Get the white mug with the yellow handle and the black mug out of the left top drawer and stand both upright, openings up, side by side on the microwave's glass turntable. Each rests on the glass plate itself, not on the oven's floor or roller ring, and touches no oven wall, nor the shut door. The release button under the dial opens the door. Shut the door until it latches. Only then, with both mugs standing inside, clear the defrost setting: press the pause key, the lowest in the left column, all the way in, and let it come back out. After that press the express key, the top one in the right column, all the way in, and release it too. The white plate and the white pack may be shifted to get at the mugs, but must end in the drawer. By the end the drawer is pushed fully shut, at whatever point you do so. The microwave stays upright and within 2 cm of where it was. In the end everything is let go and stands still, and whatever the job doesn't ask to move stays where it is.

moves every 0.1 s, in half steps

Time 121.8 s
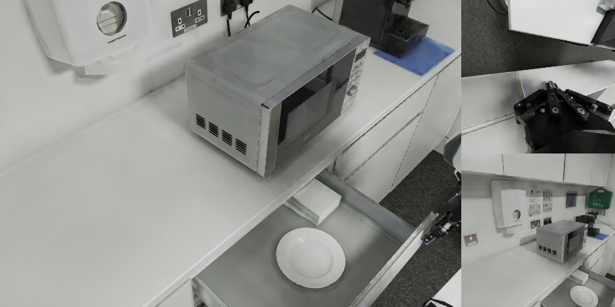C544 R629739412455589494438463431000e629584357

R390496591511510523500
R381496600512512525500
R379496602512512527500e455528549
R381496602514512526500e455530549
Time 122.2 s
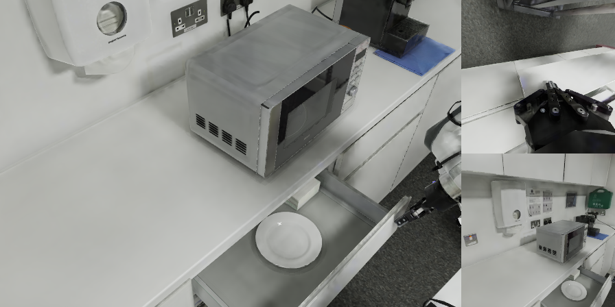C544 R614740426447585504434462435000e624587363

R383498602516514526500
R387498599518514524500
R389498599520514523500
R391498599519514521500
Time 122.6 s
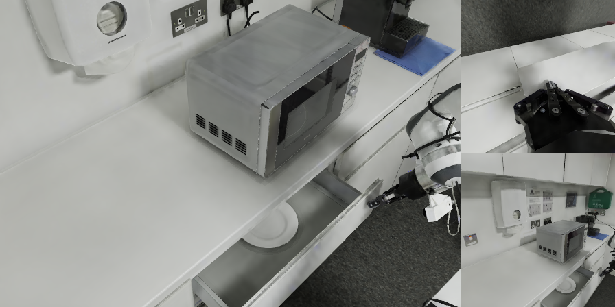C544 R599740442440578517431460439000e618592369

R393498598521514519500
R404498589520512515500
R411498582520510511500
R425498569517508508500
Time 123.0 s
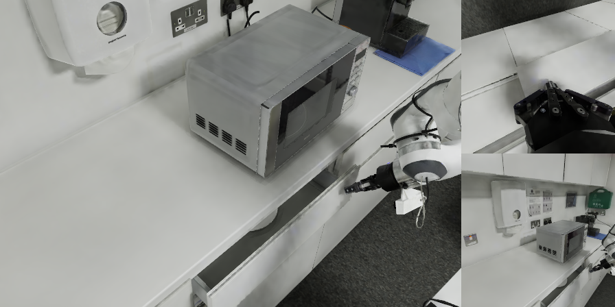C544 R587740454436572528429459442000e614596374

R436500560517508506500
R452500545514506502500
R464500533512502500500
R475498524510500499500
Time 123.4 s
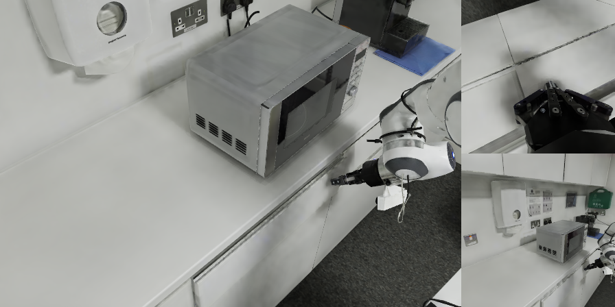C544 R577740463435568535427460444000e610599377

R482498519508500499500
R484496518508500497500
R484496518508500497500
R488496514508498497500
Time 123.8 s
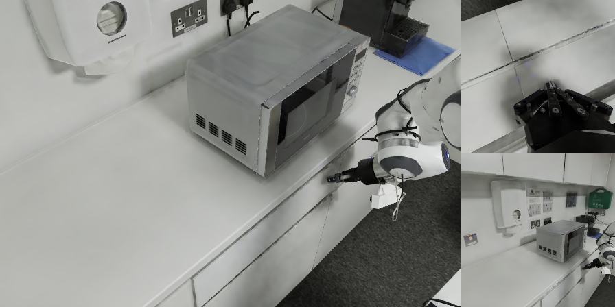C544 R575741465436567537427460445000e609601378

R491496509508498497500
R493494507508496497500
R493494507508496497500
R493492507508496497500
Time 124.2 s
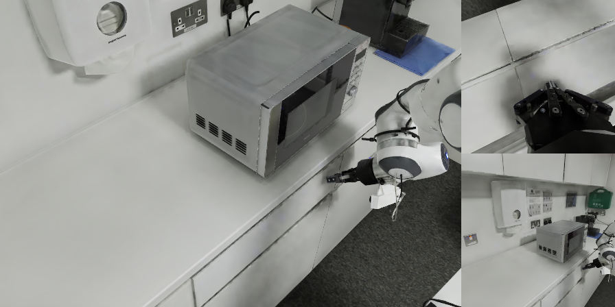C544 R575741466436567538426460445000e609601378

R493492507508496497500
R491492507506498497500
R491492507
R491492507
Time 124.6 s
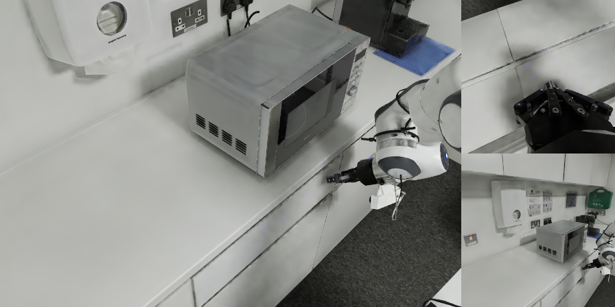C544 R575741466437567538426462445000e609601378

R491492507
R491490507
R491490507
R491490507
R514482484504496499540
R535472461504496499540
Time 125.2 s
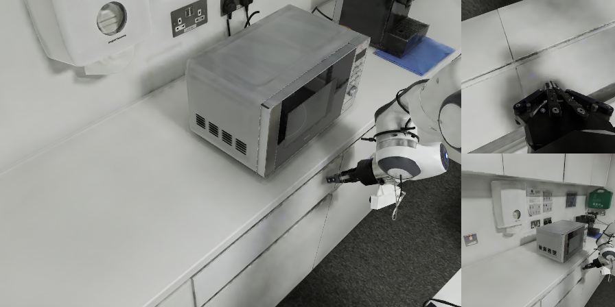C544 R575741466437567538426462445002e609601378

R563460432504496499540
R587448403504496501540
R595440389504496501540
R590434384503496506540
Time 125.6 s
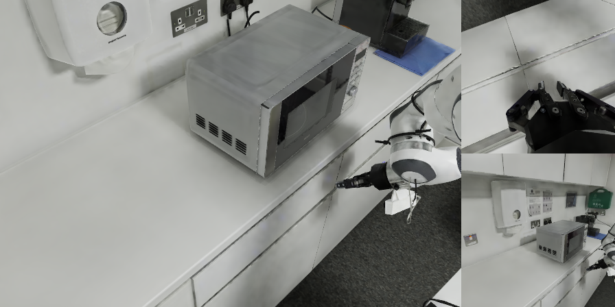C544 R584740460439569539424464445036e612597375

R561442404503494506540
R532452425503492506540
R510464444503490506534
R501474453501490506525
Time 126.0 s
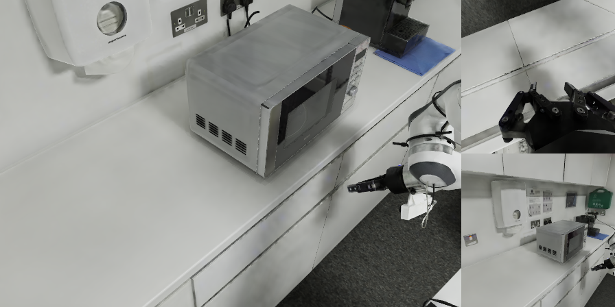C544 R591735454439568541424464446075e617591369

R502480459501490506517
R503484461501492504508
R505484467501494504500
R506486475
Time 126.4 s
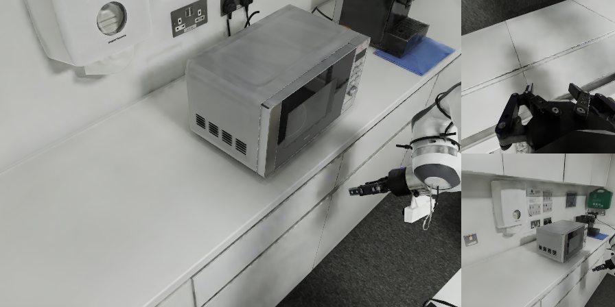C544 R591733450437567539426463443087e618590367

R504490485
R501494494
R500500500
R501504504
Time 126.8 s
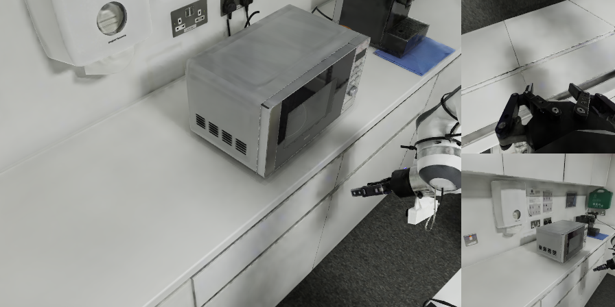C544 R592732448436566539427462443087e619589365

R501506506
R501506506
R501506506
R501506506
R501506506
R501506506
R501506506
R501506506
R501506504
R501504504
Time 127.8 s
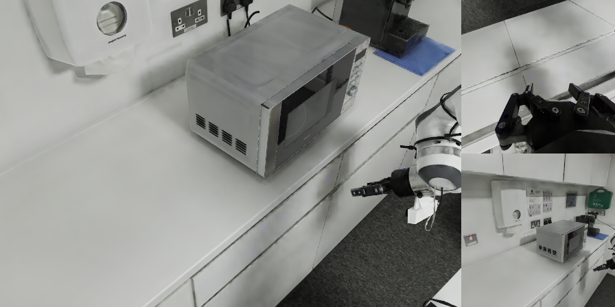C544 R592732448436566538427463443087e619589366

hold
hold
hold
hold
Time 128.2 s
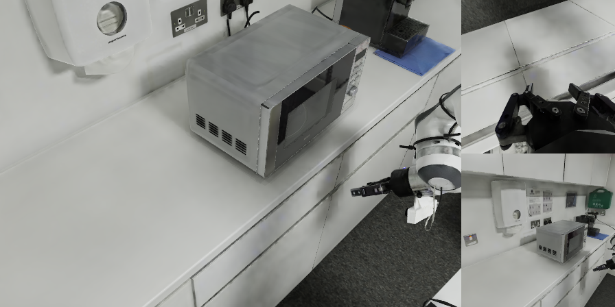C544 R592733449436567538427463443087e618589366

hold
hold
hold
hold
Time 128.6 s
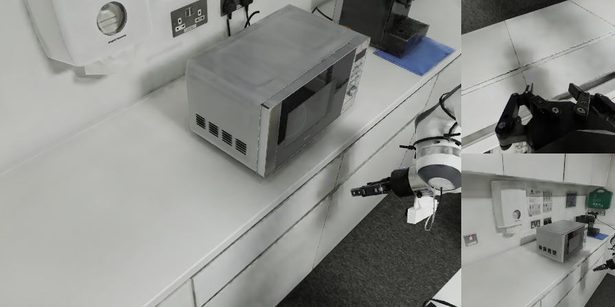C544 R592733449436567538427463443087e618589366

done
